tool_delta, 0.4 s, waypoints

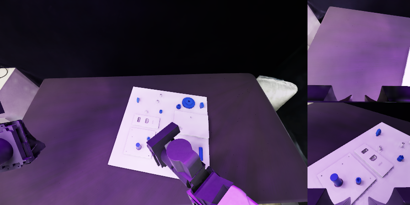R 11 504 115, -54 55 64, 78 2 63, 32. L -323 372 80, -15 75 64, 97 0 23, 24. Camera 554, 0 85 52, 100 0 0

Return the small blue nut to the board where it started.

R508499504502504496501 L500500500500500500501
